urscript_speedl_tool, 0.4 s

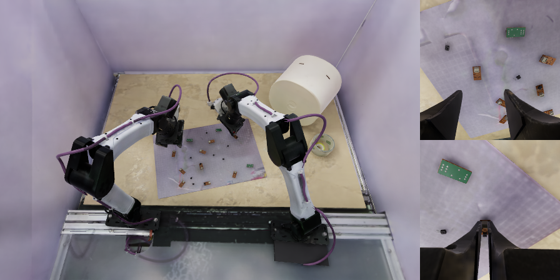R 74 894 534, -18 97 16, 69 1 72, 7. L -177 838 450, 9 95 31, 99 -7 -10, 53. Camera 915, -3 87 48, 100 3 0

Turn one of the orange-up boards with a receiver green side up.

speedl(in_tool([0.008, -0.024, -0.069, 0.28, 0.16, 0.19]), a=5) # right
rq_move(255) # right
speedl(in_tool([0.009, 0.056, -0.031, -0.54, 0.05, -0.15]), a=5) # left
rq_move(97) # left
